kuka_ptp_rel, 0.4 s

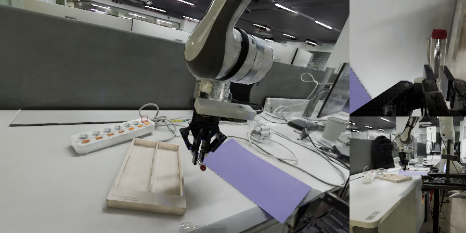R joints -4 10 7 -150 8 151 15, 383 32 82, -18 7 -98, 34 94 1, 14. Camera 67 318 359, 80 -47 -36, -44 -88 17

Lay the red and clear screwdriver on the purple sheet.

PTP_REL {A1 -6.40, A2 2.83, A3 -5.15, A4 0.30, A5 -2.15, A6 6.88, A7 -9.50}
GRIP(0.0)
